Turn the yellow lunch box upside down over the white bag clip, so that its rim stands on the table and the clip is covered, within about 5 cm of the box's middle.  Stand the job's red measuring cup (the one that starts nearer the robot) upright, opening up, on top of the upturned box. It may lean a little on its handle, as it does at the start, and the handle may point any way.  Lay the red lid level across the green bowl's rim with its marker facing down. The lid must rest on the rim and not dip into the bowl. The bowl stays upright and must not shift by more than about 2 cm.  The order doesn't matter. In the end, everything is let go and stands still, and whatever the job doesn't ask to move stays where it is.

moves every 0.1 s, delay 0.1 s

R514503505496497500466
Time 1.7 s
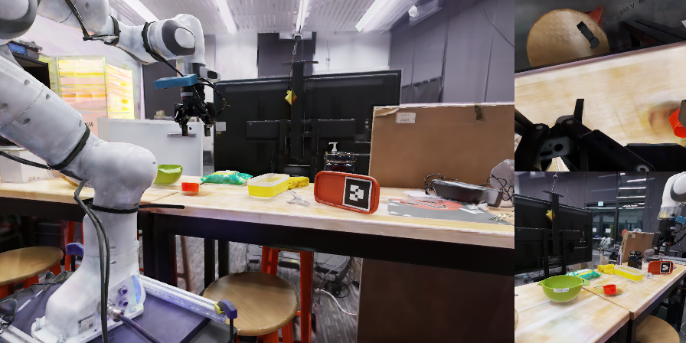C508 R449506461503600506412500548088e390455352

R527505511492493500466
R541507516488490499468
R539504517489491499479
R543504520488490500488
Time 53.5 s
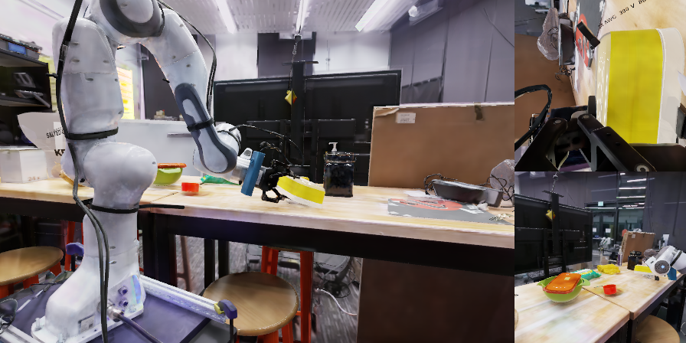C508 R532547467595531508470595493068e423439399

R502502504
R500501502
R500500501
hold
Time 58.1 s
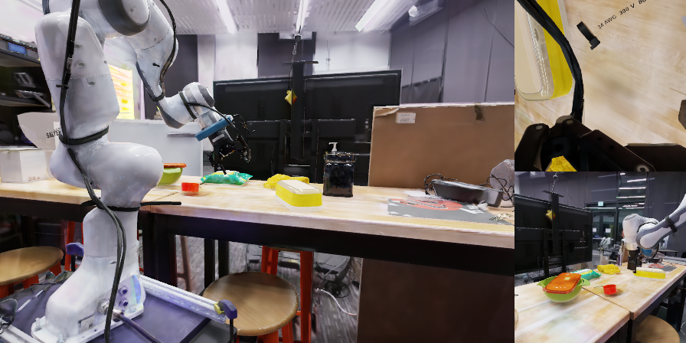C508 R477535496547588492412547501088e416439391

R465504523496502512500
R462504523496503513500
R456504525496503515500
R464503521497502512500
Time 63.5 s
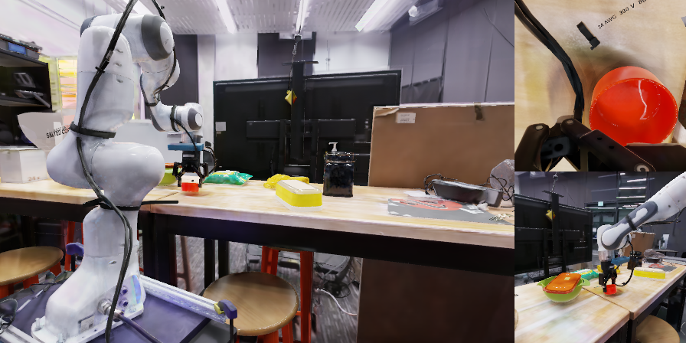C508 R428559518497598483401500515087e417443420

R501499499500500500460
R501498499500500500460
R500498499500500500460
R500498499500500500460
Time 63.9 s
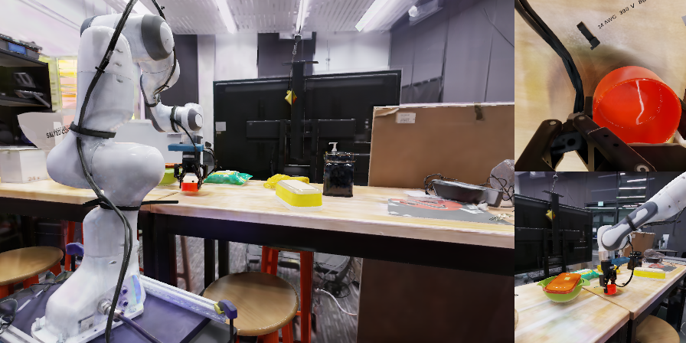C508 R428559518497599483401500515074e417443420

R500498499500500500460
R500498499
R500498499
R500499499
R500499499
R507484498
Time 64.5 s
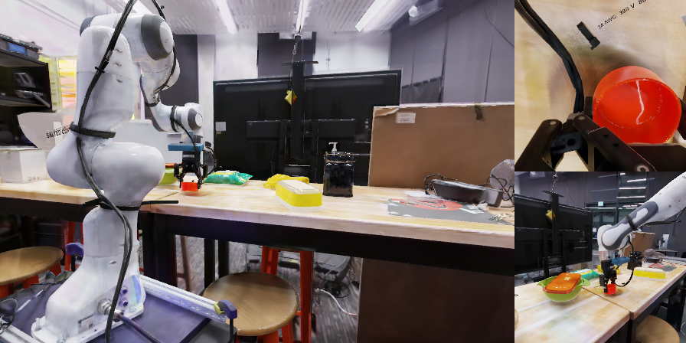C508 R428559518497599484401500515074e417442420

R514469497500499500490
R527466495499497500490
R538468494499496500490
R542476494498496499490
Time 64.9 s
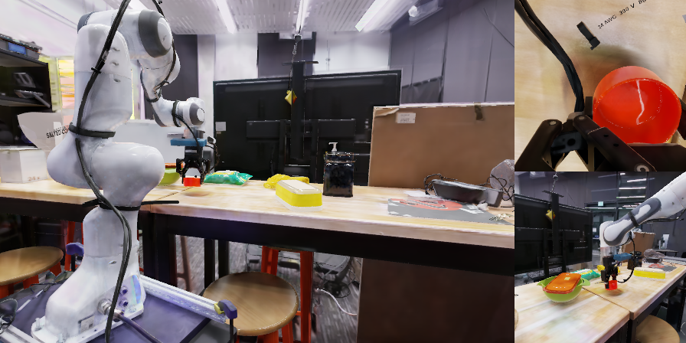C508 R432552518497599485401499513074e417442417

R546484494498496499490
R548489494497495499490
R549490494497495499490
R539492495497496498490
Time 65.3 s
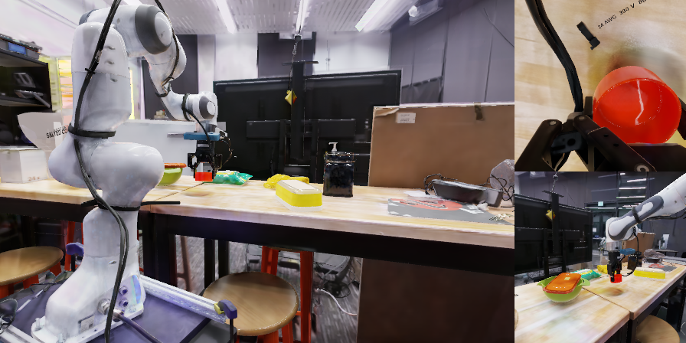C508 R447547515497599486400498509074e419441414

R539492495497496498490
R540492494497495498490
R545491492497495499490
R538492493497496499490
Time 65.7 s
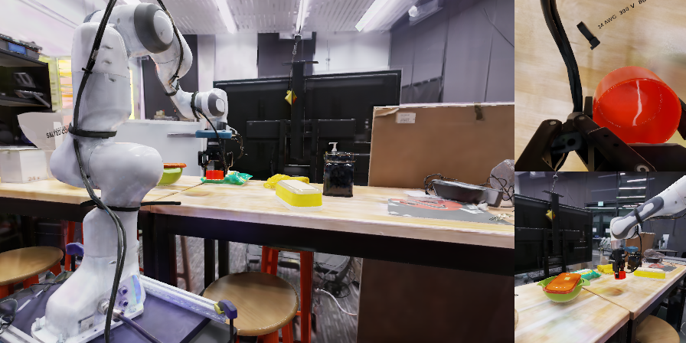C508 R458545513498599486400499505074e421441414

R539492491497496499490
R540491490497496499490
R544490488496495499490
R537492490496496499490
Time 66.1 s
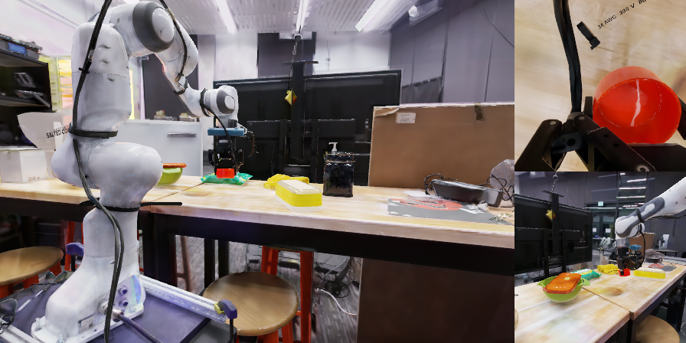C508 R468543510499599486400499502074e422441413

R538492489497496499490
R539492487497496499490
R544491485496496499490
R537492487496496499490
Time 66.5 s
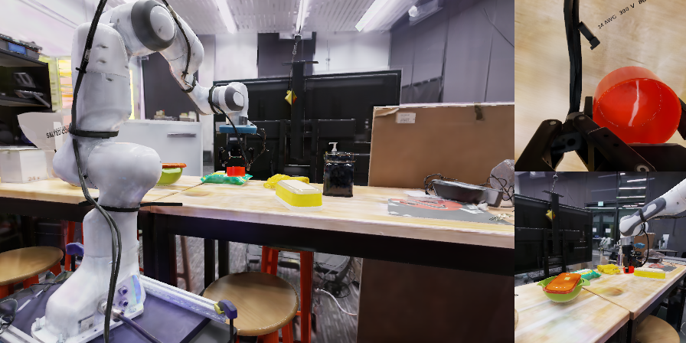C508 R478541506499599486400499498074e424441412

R538491487496496499490
R539491486497496499490
R544491484497495499490
R537493487496496499490
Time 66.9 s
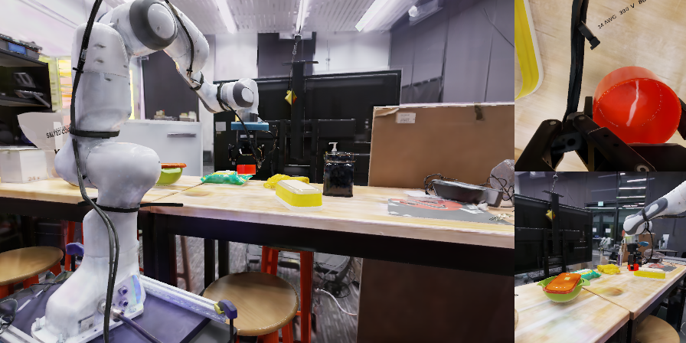C508 R489538501500599487400499494074e425441412

R538494486496496499490
R540494485496496499490
R544494482496495499490
R537495486496496499490
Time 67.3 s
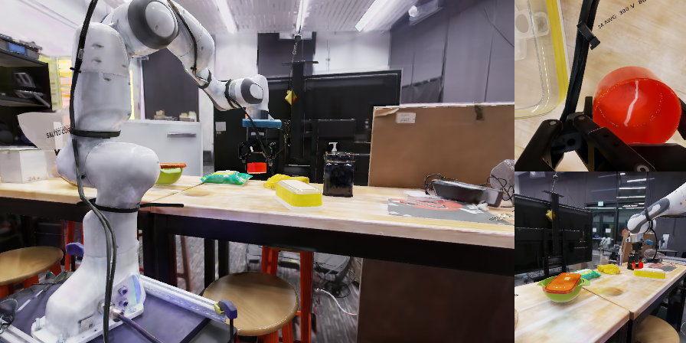C508 R500535494501599487401500490074e427441411

R538496484496496499490
R539496483496496499490
R544496479495495499490
R537496484496496500490
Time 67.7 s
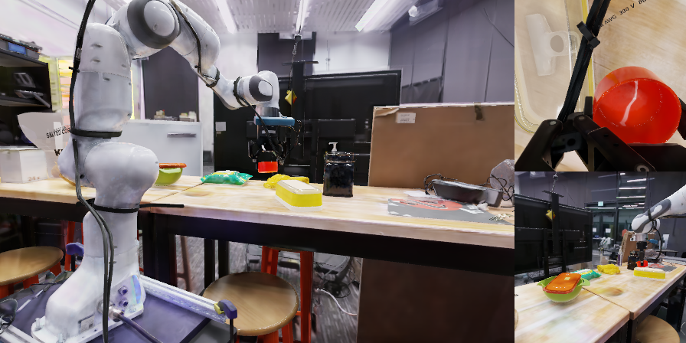C508 R509534489502599487401500486074e428442411

R537497482496496500490
R538497481496496500490
R540497479496495500490
R535498482496496500490
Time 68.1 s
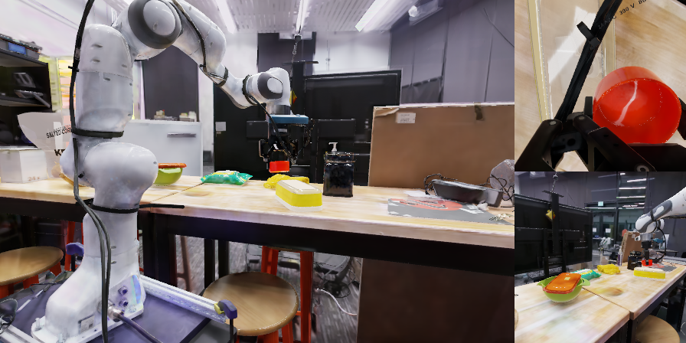C508 R519533482502599487402500482074e430442411

R532499484496497500490
R527499487496497500490
R525500489496497500490
R523500491496497500490
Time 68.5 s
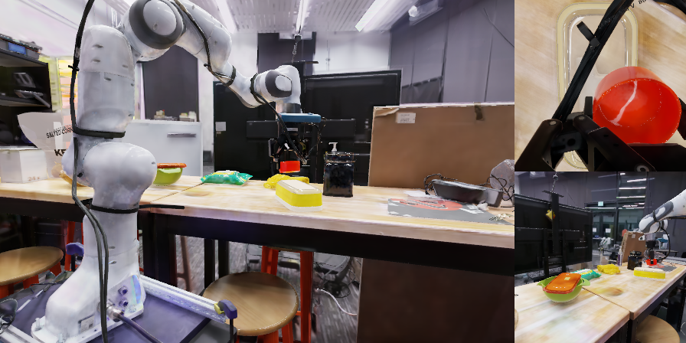C508 R527532476503599487402500479074e432443412

R520500492496498500490
R518500494497498500490
R516500496497499500490
R516500496497499500490
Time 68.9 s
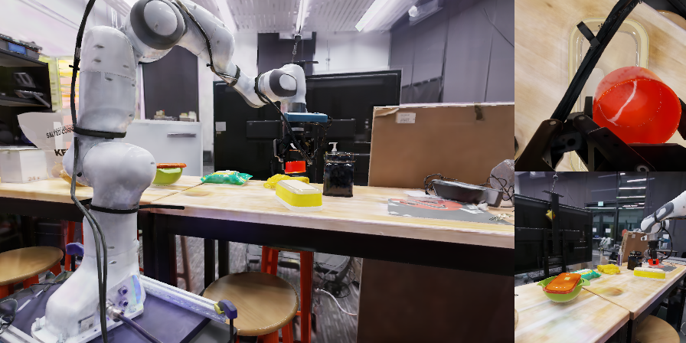C508 R531532473503599486403500477074e433443412

R515500497497499500490
R515500497497499500490
R514500499497499500490
R511501500
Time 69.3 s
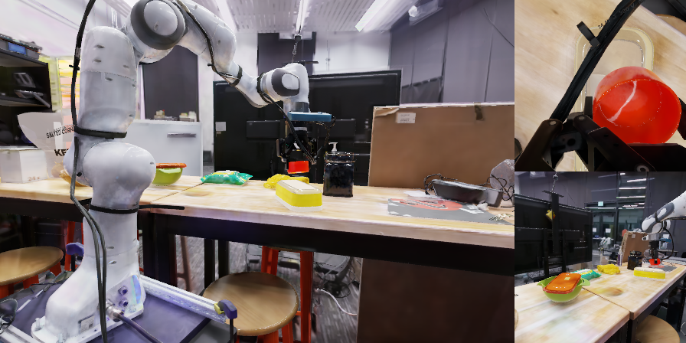C508 R533532471504599486403500476074e434443412

R510501502
R508501503
R508501503
R508501503
